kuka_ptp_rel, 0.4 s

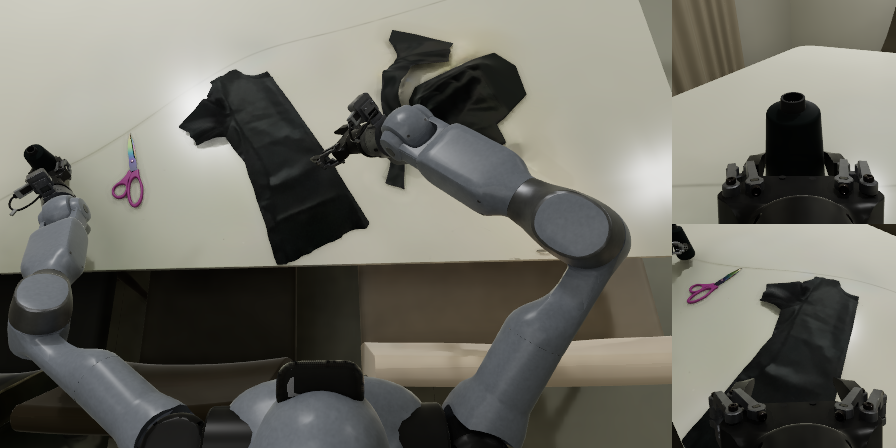R joints -117 -63 77 84 114 -27 -16, 638 1 251, 41 53 -74, 79 -62 0, 88. L joints 163 37 -89 -39 -125 -6 -15, 719 737 69, 75 51 -42, 56 -83 -1, 63. Camera -15 -19 1259, 41 0 -91, -2 -100 -1

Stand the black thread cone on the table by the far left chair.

R: GRIP(89.4)
L: PTP_REL {A1 -0.87, A2 1.58, A3 5.95, A4 1.20, A5 -5.35, A6 -1.70, A7 1.57}
L: GRIP(22.0)
